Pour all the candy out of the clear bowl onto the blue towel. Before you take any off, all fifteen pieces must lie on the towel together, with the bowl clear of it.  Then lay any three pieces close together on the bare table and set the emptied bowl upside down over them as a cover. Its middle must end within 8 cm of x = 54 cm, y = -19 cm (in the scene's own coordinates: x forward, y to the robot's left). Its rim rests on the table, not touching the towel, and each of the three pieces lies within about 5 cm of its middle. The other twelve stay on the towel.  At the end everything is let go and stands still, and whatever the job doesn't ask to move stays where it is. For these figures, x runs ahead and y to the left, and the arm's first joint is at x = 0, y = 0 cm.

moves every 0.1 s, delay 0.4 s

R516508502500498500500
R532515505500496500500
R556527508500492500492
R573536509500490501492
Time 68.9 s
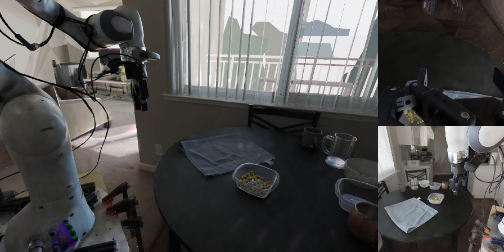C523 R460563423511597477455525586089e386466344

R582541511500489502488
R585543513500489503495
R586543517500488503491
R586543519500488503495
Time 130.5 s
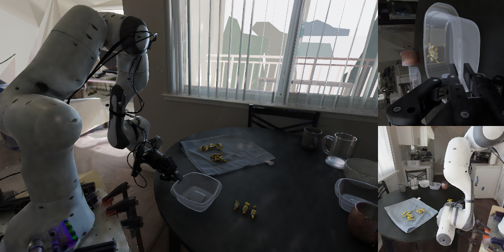C523 R496630413576531443475595518013e446495414

R499504501
R499504501
R499504501
R499504501
R499490501
R499476501
R499460501
R499446500
R498443498
R496447495
R495461493498501500491
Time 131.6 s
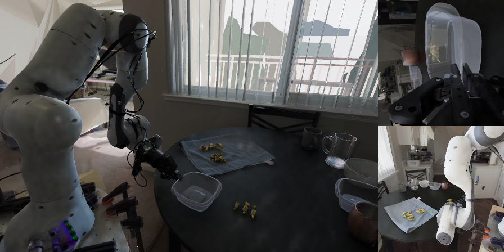C523 R497629414577531444475595519011e446493413

R495474491498502500493
R496483491498502500494
R497487492497503500494
R497488493497503500494
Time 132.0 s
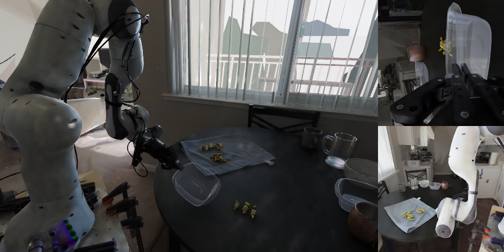C523 R497617415577532445475595520007e442485407

R497487494497503500494
R498487496
R500488497
R500490497
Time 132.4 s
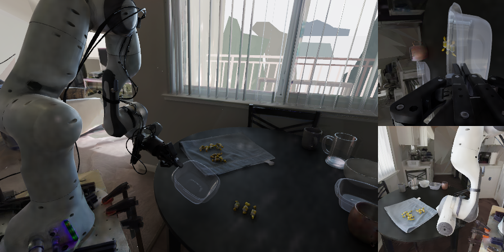C523 R497615415577532445474595520006e441482405

R500495498
R500498499
hold
hold
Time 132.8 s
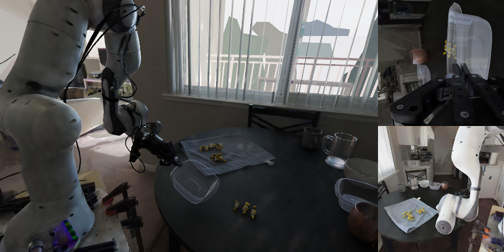C523 R496613414576532443474595519006e440481404

hold
hold
hold
hold
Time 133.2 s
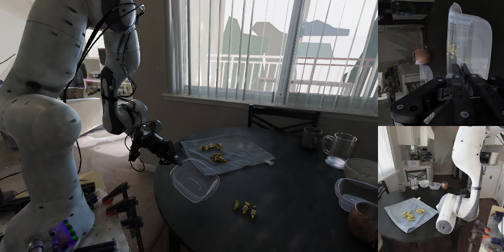C523 R496612413576531443475595518006e440480403

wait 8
R503497499493496505494
R506491498486492510494
R510483496476486517494
R515476494469482521494
R519471492465479524494
R520470490463477526494
R522475487462476526494
R523481486462476526494
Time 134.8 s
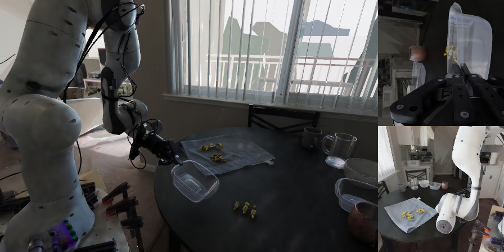C523 R497611413576531443463593500006e440480402

R525488484462476526494
R526491484461477526494
R527493483461477526494
R527493483461477526494
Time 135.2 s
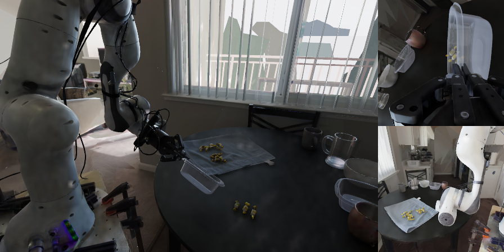C523 R504604410580529447445572457006e440475396

R527495484461477525494
R527497484461477525494
R527501484460476524494
R526504484459476523494
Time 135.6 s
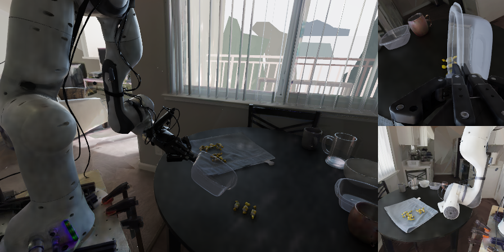C523 R512601406583529452444530423006e440473391

R526507484459476522494
R525509484459477522494
R525511485459477521494
R525514485458477521494
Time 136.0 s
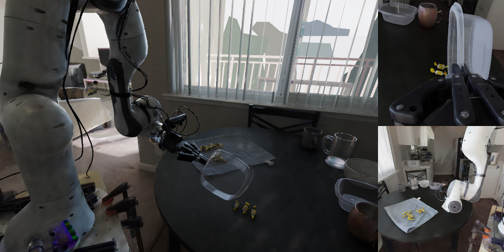C523 R521601401585530457461481410006e442471387

R523521486458477521494
R521528487457477521494
R518537489457477520494
R517543492458477519494
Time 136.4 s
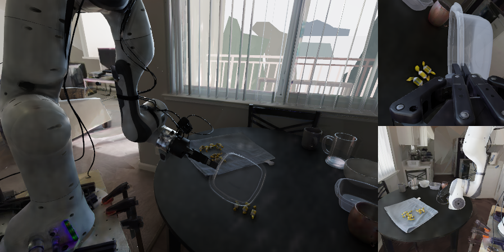C523 R530602396588530463489438423006e445471385

R514550495465480516494
R512555497472484513494
R508550499483490509494
R506543500491494506494
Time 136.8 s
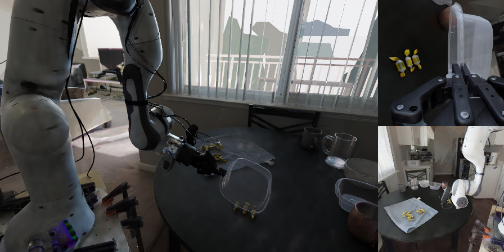C523 R536607392589532469517411459006e450474385

R504532501496496504494
R504524501498497502494
R503514501
R503508500
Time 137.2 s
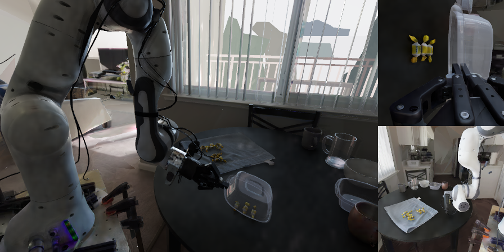C523 R538620390590534472532406487006e458482391

R502504500
R501502500
R501502499
R501502499
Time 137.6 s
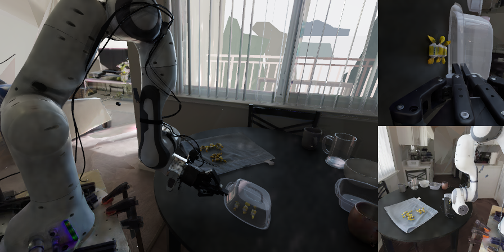C523 R539627390589535472534406490006e462487394

R500502499
R499502499
R498502500
R498501500
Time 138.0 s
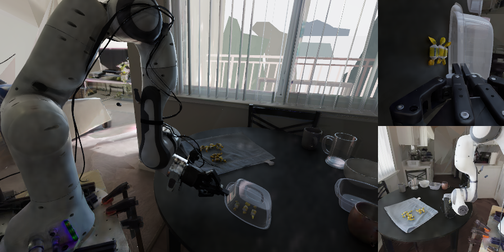C523 R539627391590535473534406490006e463488394

R498501500
R498501500
R497501500
R498501500
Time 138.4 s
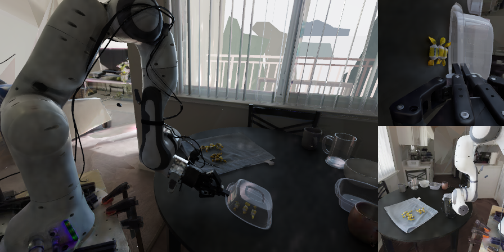C523 R540627390590535473534406491006e463488394

R498501500
hold
hold
hold
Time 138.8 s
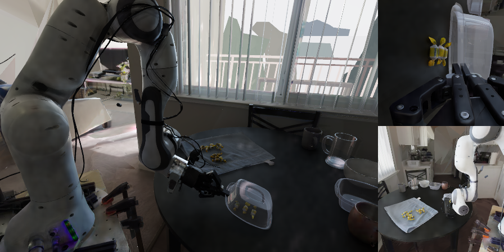C523 R540628390590535474534406490006e463488394

hold
hold
R500499500500500500514
R500499500500500500506
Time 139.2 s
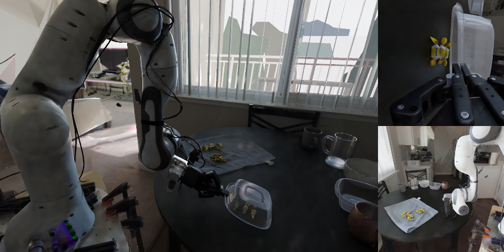C523 R539628390590536474534407490006e463488395

R500499500500500500506
hold
hold
hold
hold
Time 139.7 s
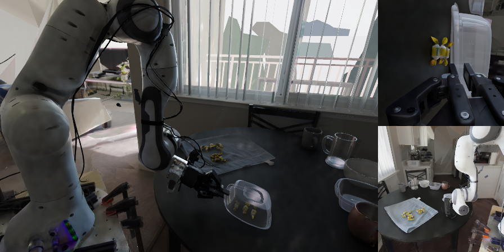C523 R539628390590536474535407490014e463488395

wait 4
R499504501501500503500
R497509501502500507500
R496514501502500509500
R496516501502501510500
R498516500502501509500
R499517500501500508500
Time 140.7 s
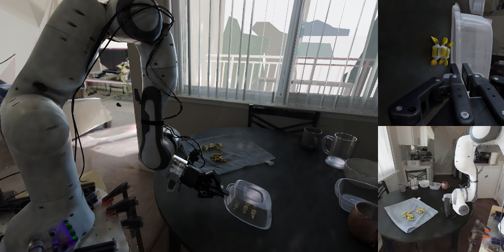C523 R539629390589537474536407490012e463488394

R502512500500500505500
R503509500500500504500
R492504503
R482500507
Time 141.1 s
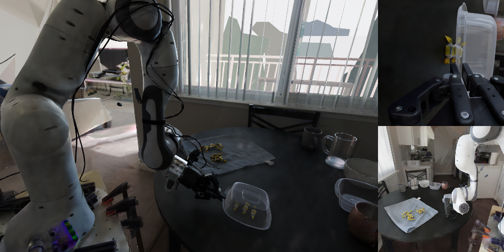C523 R537633391586545475543411486012e463487393

R472483509
R465465510
R466442509498501500529
R470425507498501500529
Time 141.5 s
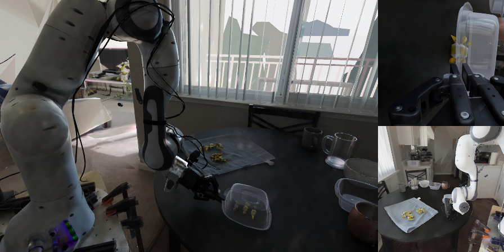C523 R536634391584548476546412486012e463486393

R476423504498500500540
R479427501498500501540
R483443497498500501540
R486457497498501501540
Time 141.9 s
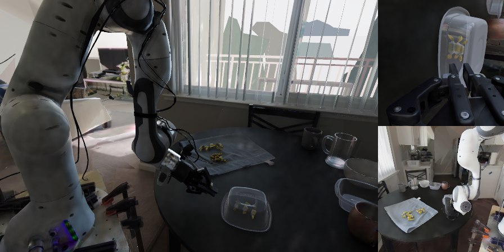C523 R528627395584549476546413485019e456480390

R489475497498501501535
R492487498497501501525
R495495498497500501515
R496499499497501501506
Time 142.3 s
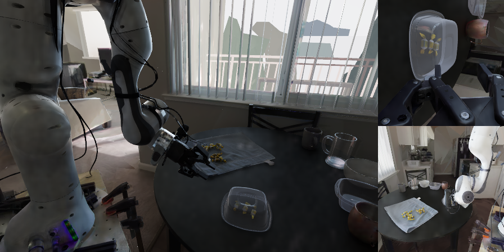C523 R524607396584548477546412485059e441467378

R498500500497501501500
hold
hold
R501498501
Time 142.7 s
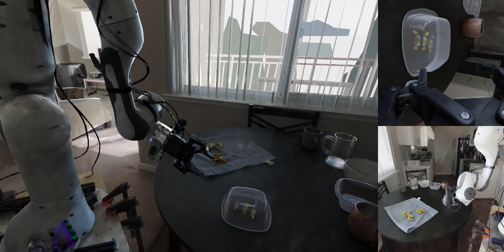C523 R522603396585548477546412485089e436464373

R503498500
R503498500
R503498499
R502499499
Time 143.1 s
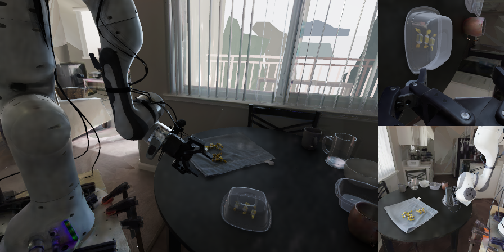C523 R521603396584549476547413486089e436464374

R502499498
R501500498
hold
hold
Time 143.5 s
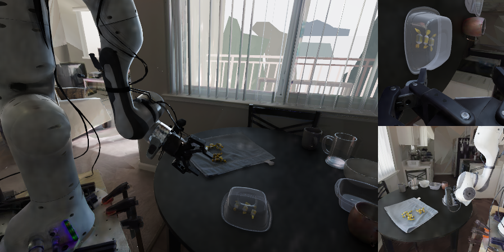C523 R521603396584549475547413486089e436464374

hold
hold
hold
hold
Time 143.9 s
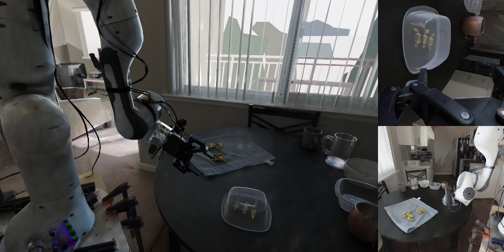C523 R522603396584548475546412486089e436464373

hold
hold
hold
hold
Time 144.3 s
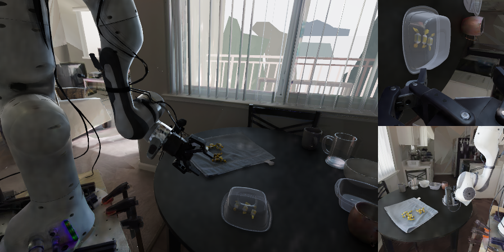C523 R522602396584548475546412486089e436464373

hold
hold
hold
hold
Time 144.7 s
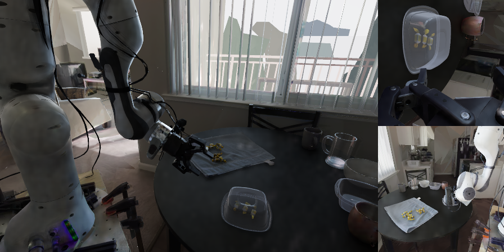C523 R522603396584548475546412486089e436464374

done
